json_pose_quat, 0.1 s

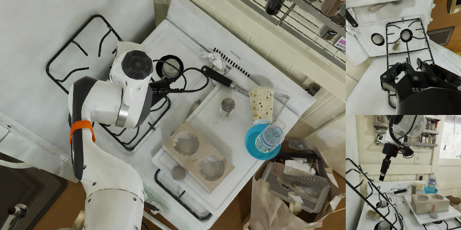R 481 317 292, 3 29 -96, -93 36 8, 33. Camera 210 -6 1512, 21 11 -97, 47 -89 0
{"arm": {"position": [0.481, 0.317, 0.292], "rotation": [0.096, -0.556, 0.818, 0.111], "gripper": 0.033}}

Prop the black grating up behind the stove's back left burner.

{"arm": {"position": [0.487, 0.325, 0.289], "rotation": [0.100, -0.620, 0.767, 0.130]}}
